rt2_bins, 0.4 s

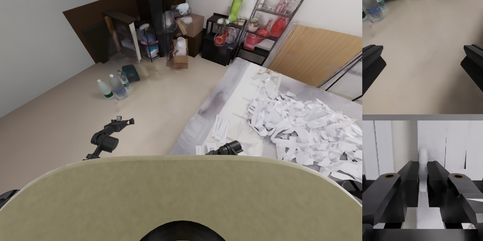R 386 -229 66, 18 0 -98, 2 -100 1, 8. L 605 405 284, 74 1 -67, 1 -100 0, 78. Base. Camera 119 0 1046, 53 0 -85, 0 -100 0

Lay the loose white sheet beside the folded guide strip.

0 127 136 113 128 128 129 255 128 128 128 128 128 128 0 128 128 128
